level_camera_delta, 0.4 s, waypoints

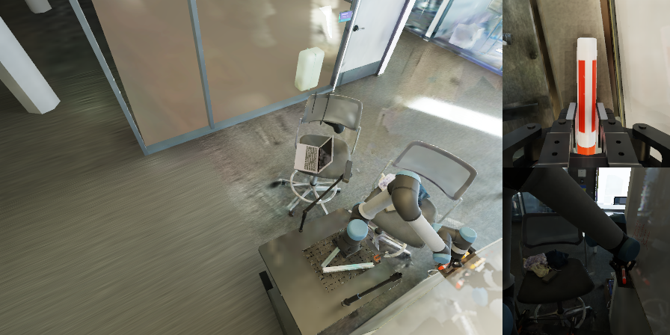R 1185 1561 511, 8 97 -24, 32 -25 -91, 15. Camera 1730, 0 78 63, 100 0 0

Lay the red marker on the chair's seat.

R499467506500500499485
